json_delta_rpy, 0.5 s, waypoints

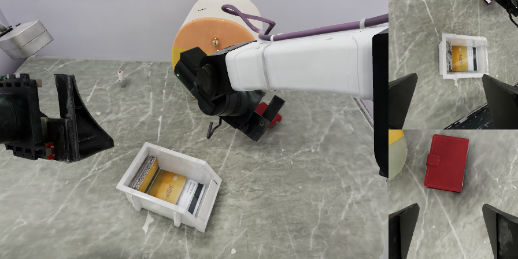R 396 -152 87, 57 -59 -57, -72 -69 -1, 92. L 222 143 213, 67 -50 -55, -36 -87 34, 92. Camera -14 -20 501, 66 -1 -75, 1 -100 3

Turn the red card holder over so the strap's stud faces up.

{"right": {"position": {"x": 27.6, "y": -20.7, "z": -14.7}, "rotation": {"roll": -4.0, "pitch": -1.9, "yaw": -3.8}}}
